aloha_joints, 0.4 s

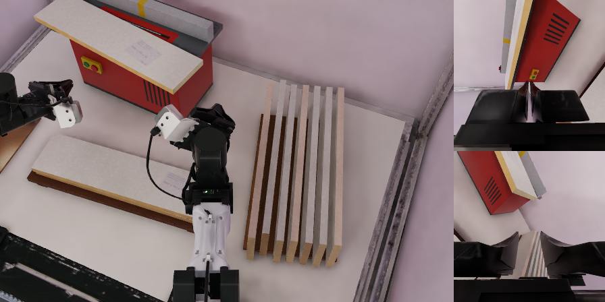R joints 18 54 27 23 -13 -52, 332 -187 234, 85 51 -7, 37 -50 78, 45. L joints -36 59 34 11 -9 65, 323 148 226, 87 -43 -23, -36 -26 -90, 0. Camera -309 -439 1073, 55 18 -82, 31 -95 0
[-0.625, 1.028, 0.585, 0.190, -0.160, 1.137, 0.00, 0.315, 0.949, 0.466, 0.406, -0.222, -0.909, 0.54]

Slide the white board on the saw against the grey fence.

[-0.548, 1.309, 0.673, 0.474, -0.037, 1.510, 0.00, 0.220, 1.235, 0.496, 0.765, -0.457, -1.305, 0.53]
